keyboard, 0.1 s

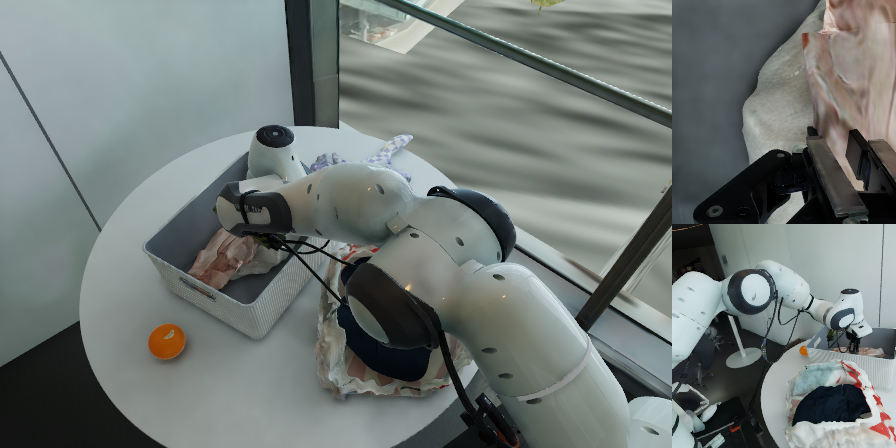R -178 895 737, -20 97 12, -83 -23 51, 25. Camera 969, 0 76 65, 100 0 0

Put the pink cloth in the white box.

> f3 x25
